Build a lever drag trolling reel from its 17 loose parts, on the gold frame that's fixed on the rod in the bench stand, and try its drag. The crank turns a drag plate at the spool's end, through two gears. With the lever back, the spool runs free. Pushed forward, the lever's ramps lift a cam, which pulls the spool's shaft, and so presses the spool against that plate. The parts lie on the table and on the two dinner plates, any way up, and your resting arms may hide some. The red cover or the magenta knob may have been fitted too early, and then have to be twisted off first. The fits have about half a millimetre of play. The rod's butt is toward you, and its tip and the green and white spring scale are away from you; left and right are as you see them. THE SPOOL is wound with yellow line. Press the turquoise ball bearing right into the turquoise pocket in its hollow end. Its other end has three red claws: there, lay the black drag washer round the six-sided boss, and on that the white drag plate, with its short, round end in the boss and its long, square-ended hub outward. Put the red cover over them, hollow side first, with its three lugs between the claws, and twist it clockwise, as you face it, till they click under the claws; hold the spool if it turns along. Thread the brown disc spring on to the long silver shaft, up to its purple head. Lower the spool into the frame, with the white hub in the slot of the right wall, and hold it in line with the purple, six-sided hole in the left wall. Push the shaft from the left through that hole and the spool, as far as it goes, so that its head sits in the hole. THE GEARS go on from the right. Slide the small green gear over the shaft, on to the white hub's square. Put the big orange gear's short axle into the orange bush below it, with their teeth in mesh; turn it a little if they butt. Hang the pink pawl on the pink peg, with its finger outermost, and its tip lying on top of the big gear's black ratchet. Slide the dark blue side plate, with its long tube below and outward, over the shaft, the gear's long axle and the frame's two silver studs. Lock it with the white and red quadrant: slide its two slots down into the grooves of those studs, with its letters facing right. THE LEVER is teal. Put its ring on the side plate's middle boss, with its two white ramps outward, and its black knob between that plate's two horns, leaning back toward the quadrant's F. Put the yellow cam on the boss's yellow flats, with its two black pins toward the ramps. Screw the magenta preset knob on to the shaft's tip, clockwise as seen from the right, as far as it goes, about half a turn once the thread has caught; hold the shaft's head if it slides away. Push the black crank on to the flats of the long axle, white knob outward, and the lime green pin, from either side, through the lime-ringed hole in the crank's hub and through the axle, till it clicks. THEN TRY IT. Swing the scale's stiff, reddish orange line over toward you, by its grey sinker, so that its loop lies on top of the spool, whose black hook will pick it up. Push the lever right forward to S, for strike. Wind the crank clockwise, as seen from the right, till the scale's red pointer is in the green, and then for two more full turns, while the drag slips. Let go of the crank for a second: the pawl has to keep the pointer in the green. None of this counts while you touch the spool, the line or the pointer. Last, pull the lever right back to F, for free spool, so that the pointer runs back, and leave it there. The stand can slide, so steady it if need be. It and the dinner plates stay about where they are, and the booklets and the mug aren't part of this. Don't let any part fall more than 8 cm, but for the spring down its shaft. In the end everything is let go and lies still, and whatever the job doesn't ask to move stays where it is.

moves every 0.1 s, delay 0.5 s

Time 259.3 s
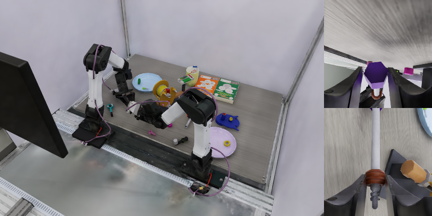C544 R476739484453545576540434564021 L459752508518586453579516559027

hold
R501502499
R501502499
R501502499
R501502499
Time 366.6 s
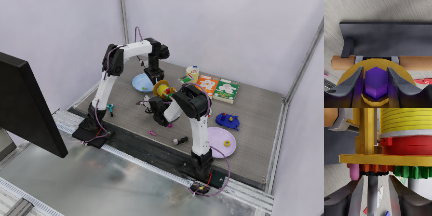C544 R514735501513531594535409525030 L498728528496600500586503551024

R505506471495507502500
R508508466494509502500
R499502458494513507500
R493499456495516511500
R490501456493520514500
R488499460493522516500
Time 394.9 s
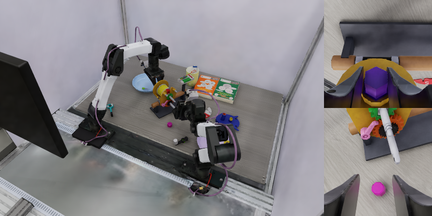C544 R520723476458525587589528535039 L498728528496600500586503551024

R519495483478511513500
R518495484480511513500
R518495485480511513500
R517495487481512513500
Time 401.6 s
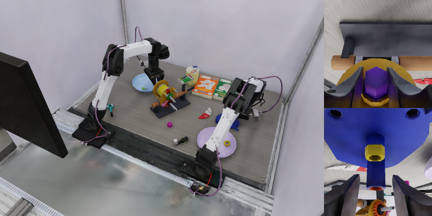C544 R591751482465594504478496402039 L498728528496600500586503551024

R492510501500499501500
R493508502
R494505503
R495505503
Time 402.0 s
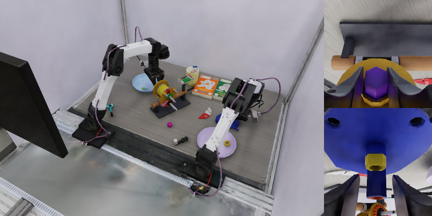C544 R590753482465594504479496402039 L498728528496600500586503551024

R495505502
R495505502
R495505502
R496504502
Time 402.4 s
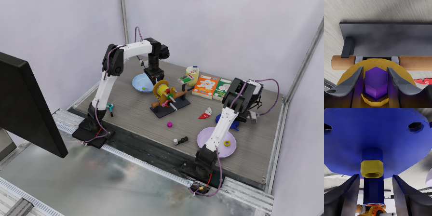C544 R589755482465594503479495402039 L498728528496600500586503551024

R498503501
R499501500
R500501500
hold
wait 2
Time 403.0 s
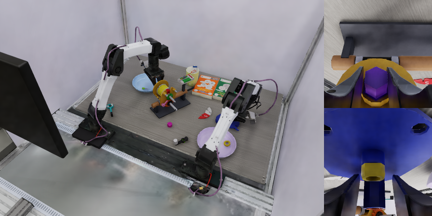C544 R588756483465594503480496402039 L498728528496600500586503551024

R500499500500500500461
R500499500500500500461
R500499500500500500475
R500499500500500500479
R500499500500500500479
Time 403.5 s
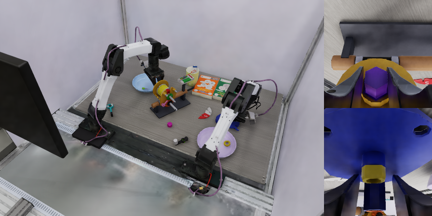C544 R588756482465594503480496402039 L498728528496600500586503551024

R500499500500500500478
hold
hold
hold
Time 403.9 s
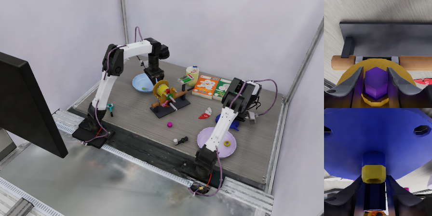C544 R588756482465594503480496402023 L498728528496600500586503551024

hold
R501486503503497498490
R502472505506495495490
R497469505512490492490
R491466505517485488490
R486468504520481486490
R483476503522480485490
R485485505522479484490
R487491505522479484490
R489490508524479484490
R490488510525479483490
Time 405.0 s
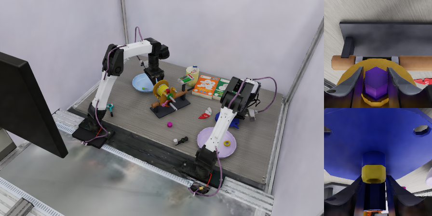C544 R585750483470595508488505401023 L498728528496600500586503551024

R490487510526479483490
R489486512526478483490
R488486513526478483490
R487486514527478483490
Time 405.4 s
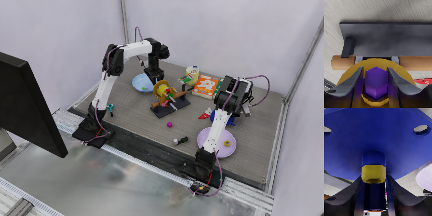C544 R577748481477596517506519402023 L498728528496600500586503551024

R487485514527478483490
R487484515528478484490
R487483516528478484490
R486483517529478484490
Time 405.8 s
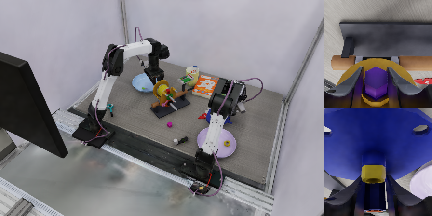C544 R572747480484594530526533409023 L498728528496600500586503551024

R485483516529478484490
R484481517529478484490
R485480518529478484490
R485479518530478483490
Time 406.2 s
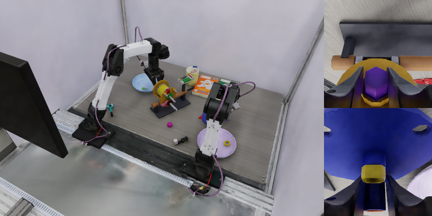C544 R566746480488590543546543422023 L498728528496600500586503551024

R484479518530478483490
R483479517530478483490
R483477518530478484490
R483476518531478484490
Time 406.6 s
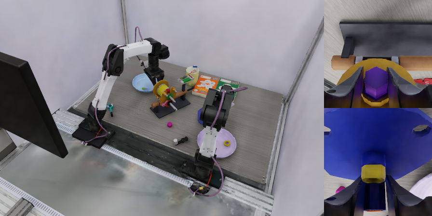C544 R559745479488582555563549440023 L498728528496600500586503551024

R483475518531478484490
R482475517532477483490
R481473517532477483490
R480473516533477483490
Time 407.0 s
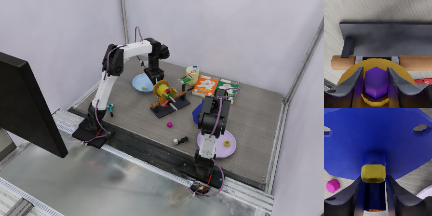C544 R552744479485573566578550462023 L498728528496600500586503551024

R480471516533478484490
R480471516533478484490
R479470515533478484490
R478469515534478484490
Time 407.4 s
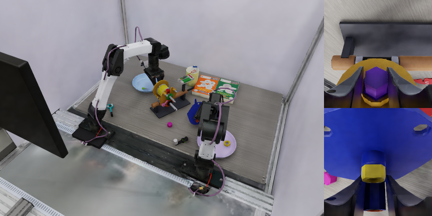C544 R546743479479563575588545486023 L498728528496600500586503551024

R478468513534478484490
R478468513535478484490
R479469512533479485490
R479471511532481486490
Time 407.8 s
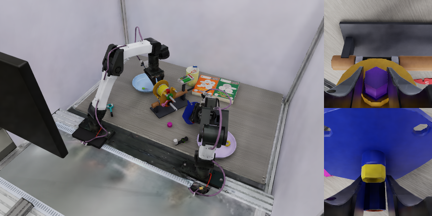C544 R539742479471552580593536510023 L498728528496600500586503551024

R480474513527484489490
R483477515523487491490
R486478517520490493490
R489477517518492495490
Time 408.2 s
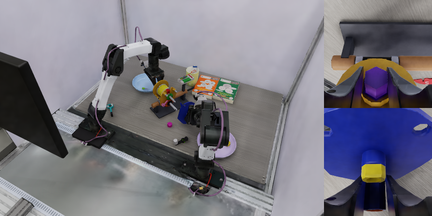C544 R532740479460541582592522533023 L498728528496600500586503551024

R489476516518493495490
R489476516517494496490
R489475517517494496490
R492476517516495496490
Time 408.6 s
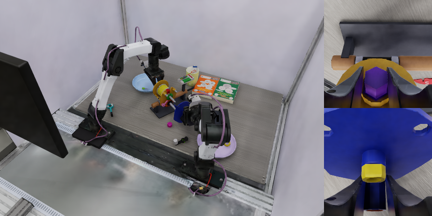C544 R527739479453536581588511546023 L498728528496600500586503551024

R496475517516497497490
R498473517516498497490
R499472517515498498490
R499473516515498498490
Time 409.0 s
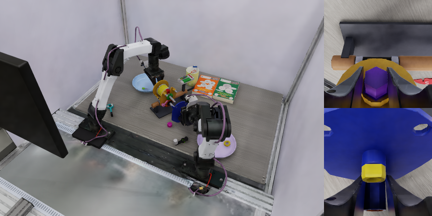C544 R523740480449534579585508551023 L498728528496600500586503551024

R499474516514499498490
R499475515514499498490
R499478513511499499490
R500484509508499499490
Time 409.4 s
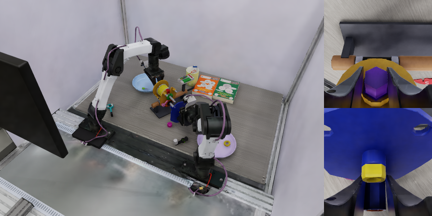C544 R522740480448534579585507553023 L498728528496600500586503551024

R500490505505500500490
R500496501
hold
R500502498
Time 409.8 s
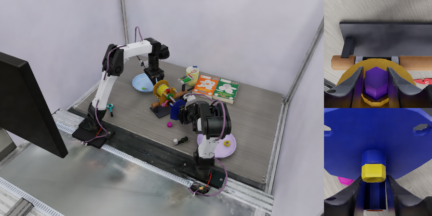C544 R522736483448528581584501554023 L498728528496600500586503551024

R500504497
R500504497
R500504497
R500504497
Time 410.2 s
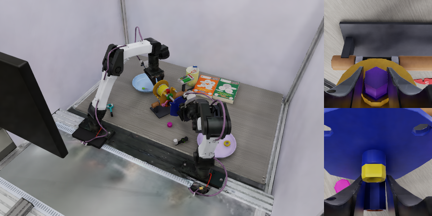C544 R522732485448524582584497554023 L498728528496600500586503551024

R500504497
R500504497
R500504497
R500504497
R500503498
R500502498
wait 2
R499502500
R498502501
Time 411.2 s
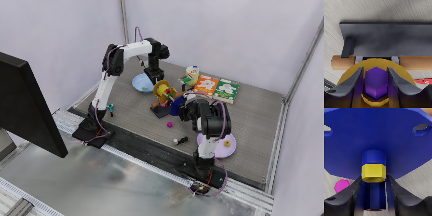C544 R522733485448524582584498554023 L498728528496600500586503551024

R498502502
R497502503
R498502504
R498500505
R499498507
R499497508
R500497508
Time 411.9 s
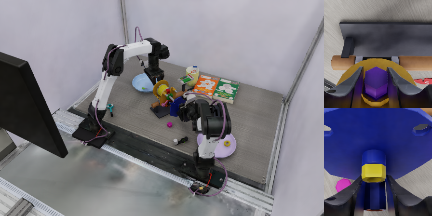C544 R522733484447525581584498555023 L498728528496600500586503551024

R499495509
R499493510503501501490
R499492511504501501490
R499491512504501500490
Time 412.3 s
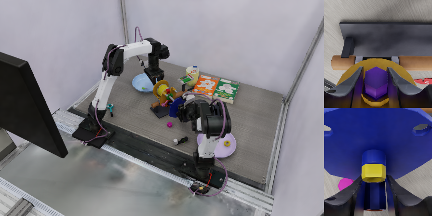C544 R521734484447526581583499555023 L498728528496600500586503551024

R499489513505501500490
R499488513505501500490
R499488514505502500490
R500487514505502500490
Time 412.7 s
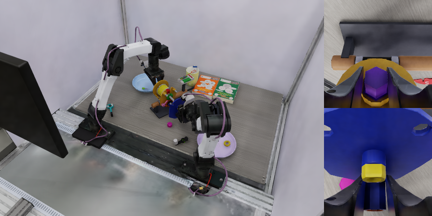C544 R520736484446527580583501556023 L498728528496600500586503551024

R500486514505502500490
R501486514505502500490
R501486514505501500490
R500489512505501500490
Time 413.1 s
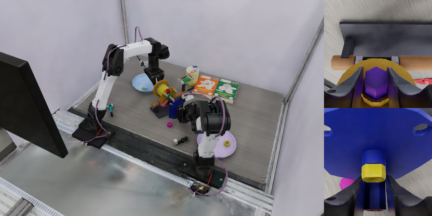C544 R520737484446528579583501556023 L498728528496600500586503551024

R500493507503501500490
R500493507503501500490
R500493506503501500490
R500493506503501500490
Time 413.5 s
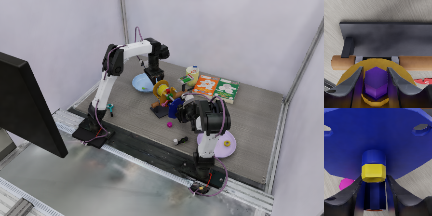C544 R520735486447526580583500555023 L498728528496600500586503551024

R501493505503500500490
R502492503503500500490
R503492501503500499490
R504492500503500499490
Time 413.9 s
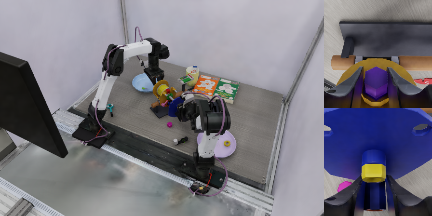C544 R520735486447526580583501555023 L498728528496600500586503551024

R505493499503501499490
R506494498
R506496498
R505498497
R505500497
R505501497
R505502497
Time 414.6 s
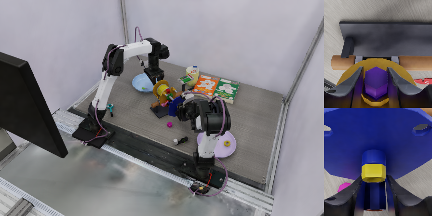C544 R520734486447525581583500555023 L498728528496600500586503551024

R505502497
R504502497
R502504496
R500506496
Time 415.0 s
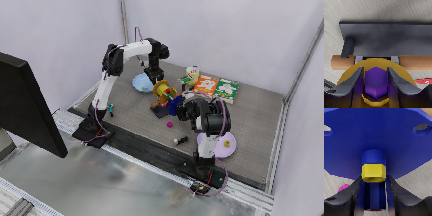C544 R520733486447524581584499555023 L498728528496600500586503551024

R500507495
R500506496
R499505497
R499502499
hold
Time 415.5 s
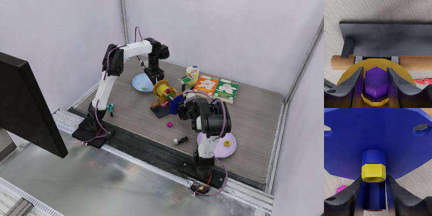C544 R521731486448523582584498554023 L498728528496600500586503551024

hold
R498499500
R497499500
R497499501
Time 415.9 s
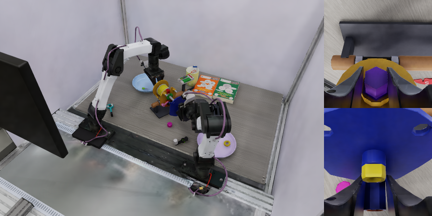C544 R521733485448525582584499554023 L498728528496600500586503551024

R498499502
R498499502
R497499503
R497499503
R497499504
R497499504
R497499504
R497499504
R497499504
R498498504
R499496505
R500494505
R500493505
R500493504
R500494503
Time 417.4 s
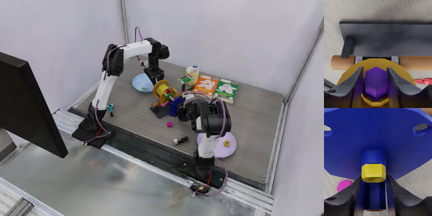C544 R520735485447526581583500555023 L498728528496600500586503551024

R500496502
R500498501
hold
hold
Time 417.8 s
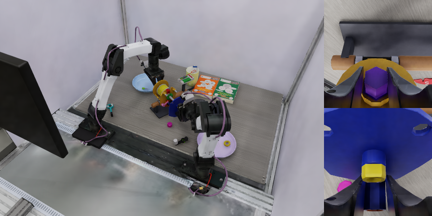C544 R520734486447526581584499555023 L498728528496600500586503551024

hold
hold
R499500500500499500490
R498500500
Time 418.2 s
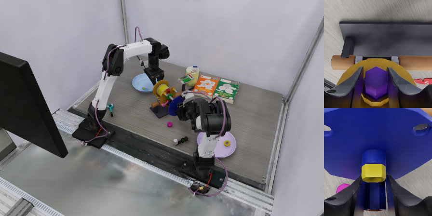C544 R520733486447524581584498555023 L498728528496600500586503551024

R498500501
R498500502
R498501502
R498501502
R498501502
R498501502
R498501502
R499501502
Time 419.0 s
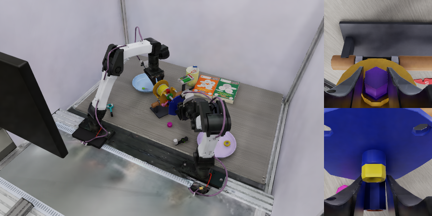C544 R520733487447524581584498555023 L498728528496600500586503551024

hold
hold
hold
hold
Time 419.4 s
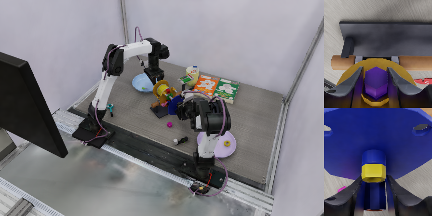C544 R519733487447524581583498555023 L498728528496600500586503551024

hold
hold
hold
hold
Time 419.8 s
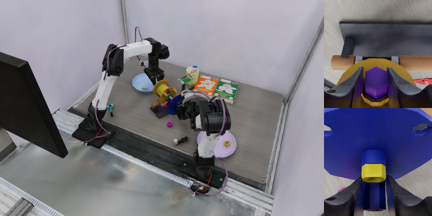C544 R519733487447524581583498555023 L498728528496600500586503551024

R499499501
R499499502
R499498502
R499499502
R499500501
R498501501
R498502501
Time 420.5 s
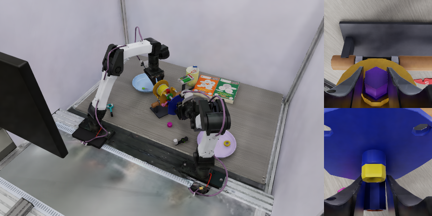C544 R519733488447524581583498555023 L498728528496600500586503551024

R499502502
R499502502
R499502502
R499502501
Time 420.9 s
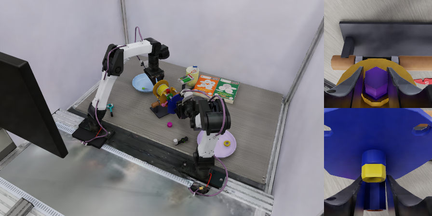C544 R518732489447523581583498555023 L498728528496600500586503551024

R499501501
hold
hold
hold
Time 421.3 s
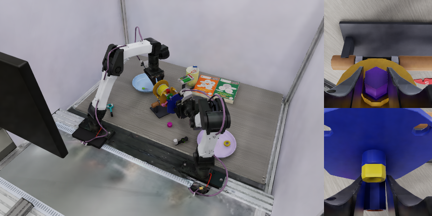C544 R518732490447524581583498555023 L498728528496600500586503551024

hold
R499501500
hold
R498501501
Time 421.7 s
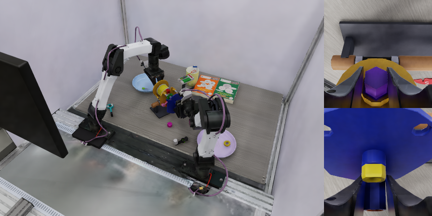C544 R518732490447524581583498555023 L498728528496600500586503551024

R498501501
R498501502
R498501501
R498501501
R498501501
R498501502
R497501503
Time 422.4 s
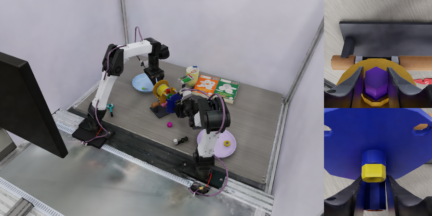C544 R517732490447524581583498555023 L498728528496600500586503551024

R497501503
R497500503
R498500502
R498500502
R498500502
R498500502
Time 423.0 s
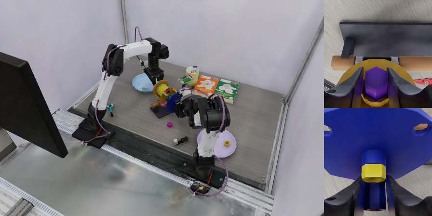C544 R517732491447524581583498555023 L498728529496600500586503551024

R498500502
R498500502
R498500502
R498500502
R498500501
R498499500500500501490
R498499500
R498498500
R498498500
R498498501
R498498501
R498498501
R498498501
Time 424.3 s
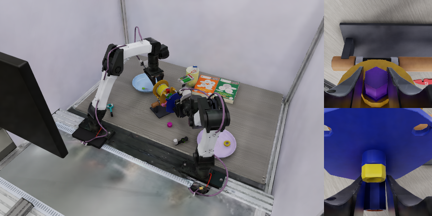C544 R517732491447524581584499555023 L498728529496600500586503551024

R498498501
R498498501
R498498500
R498498500
R498498501
R499498499
R500499498
R501499497
R501499496
R501499496
R501499496
R501499497
R501499498
R500499498
R500499499
R500499500
R499499501
R499499501
R498499502
R498499501
R498499501
R498499501
R498499501
R498498501
R498499501
R498499501
R498499501
R498499500
R498499499
R498500499
R498500498
R497500498
R497499498
R496500498
R496500497
R496500497
R497500497
R498500497
